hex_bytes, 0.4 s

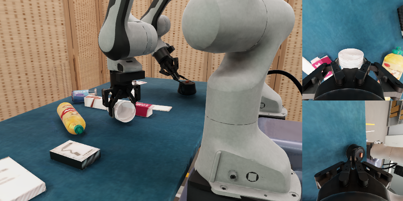R 125 232 1150, 53 76 -37, 63 -65 -43, 6. L -103 281 760, -1 100 1, -82 0 -57, 71. Camera 325, 0 30 95, 100 1 0

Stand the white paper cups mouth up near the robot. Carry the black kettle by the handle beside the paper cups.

80285F790800800800FFB8038007598008008002A2
